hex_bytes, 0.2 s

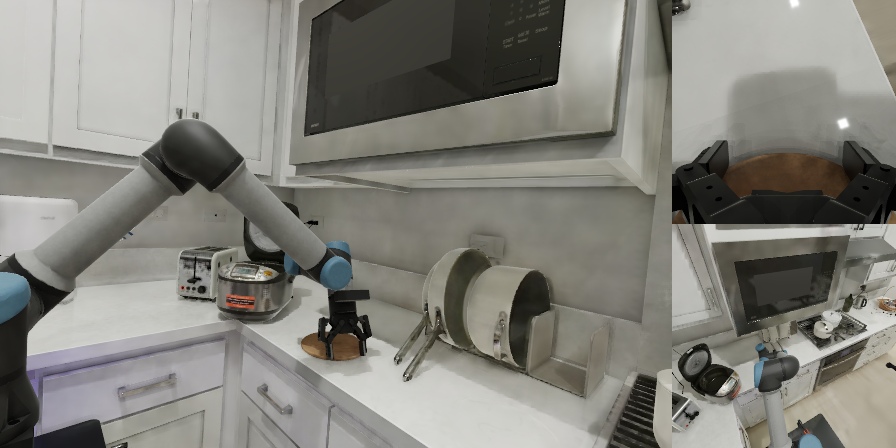R 56 372 835, 15 91 -38, -92 -1 -39, 85. Camera 386, 0 4 100, 100 -7 0

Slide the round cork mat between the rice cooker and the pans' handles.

89C7EE6F281E8067D1002
